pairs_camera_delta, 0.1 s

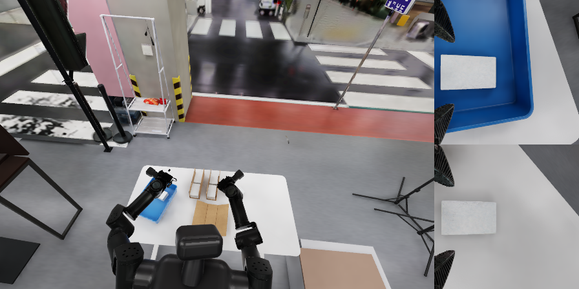R 133 341 1392, 35 41 85, 60 60 -53, 86. L -402 331 1367, -34 52 78, 44 -64 62, 84. Camera 1330, 3 -68 -73

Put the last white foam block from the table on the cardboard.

R: position x=+4 y=+3 z=+13 rotation rx=+0.3 ry=-0.3 rz=-0.3 grip=-1 | L: grip=-1
